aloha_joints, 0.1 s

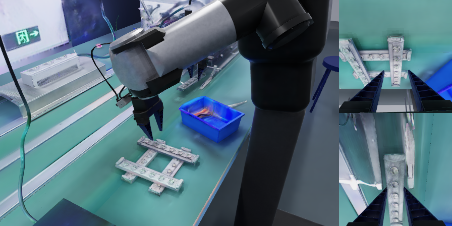R joints -47 -64 54 -77 -78 67 27, 379 -353 41, 0 0 -100, -99 10 0, 38. L joints -56 50 -60 -96 76 89 34, 289 180 73, -21 1 -98, 1 -100 -1, 58. Camera -112 823 614, 41 -75 -52, -88 -48 0
[-0.972, 0.874, -1.048, -1.675, 1.326, 1.554, 0.592, 0.56, -0.820, -1.114, 0.934, -1.337, -1.369, 1.170, 0.466, 0.37]

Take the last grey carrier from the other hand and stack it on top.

[-0.974, 0.889, -1.034, -1.695, 1.341, 1.554, 0.564, 0.57, -0.823, -1.112, 0.938, -1.379, -1.353, 1.177, 0.513, 0.00]
